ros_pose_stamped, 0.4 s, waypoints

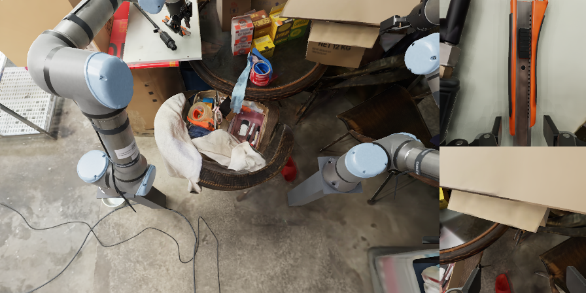R 371 -544 755, 46 -1 -89, -1 -100 1, 87. L 592 174 577, 7 -9 -99, 78 -62 11, 47. Camera -247 24 1377, 35 1 -94, -2 -100 -2
right_pose: {position: {x: 0.3714, y: -0.5437, z: 0.7549}, orientation: {x: 0.971, y: -0.003, z: 0.238, w: 0.007}}
right_gripper: {position: 0.0870}
left_pose: {position: {x: 0.5918, y: 0.1745, z: 0.5765}, orientation: {x: 0.900, y: 0.433, z: 0.010, w: 0.056}}
left_gripper: {position: 0.0466}

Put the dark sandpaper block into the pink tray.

left_pose: {position: {x: 0.5666, y: 0.1661, z: 0.6438}, orientation: {x: 0.892, y: 0.448, z: 0.017, w: 0.058}}
left_gripper: {position: 0.0468}
